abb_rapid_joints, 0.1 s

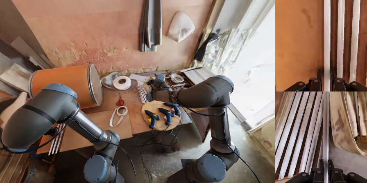R joints -60 -125 -97 -34 90 1, 675 -73 30, 24 13 -96, 48 -88 0, 11. L joints -16 -111 -115 -43 91 63, 267 777 20, 1 0 -100, 19 -98 0, 17. Camera -104 74 911, 69 0 -72, -1 -100 -1
T_ROB_R: MoveAbsJ [-60.3,-124.8,-96.8,-34.0,90.5,0.9], vmax, fine, tool0;
T_ROB_R: g_MoveTo 10.6;
T_ROB_L: MoveAbsJ [-15.8,-110.9,-115.1,-43.3,91.2,63.2], vmax, fine, tool0;
T_ROB_L: g_MoveTo 16.8;

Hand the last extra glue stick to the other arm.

T_ROB_R: g_MoveTo 0.1;
T_ROB_L: MoveAbsJ [-15.7,-110.8,-115.1,-43.5,91.2,63.3], vmax, fine, tool0;
T_ROB_L: g_MoveTo 25.4;
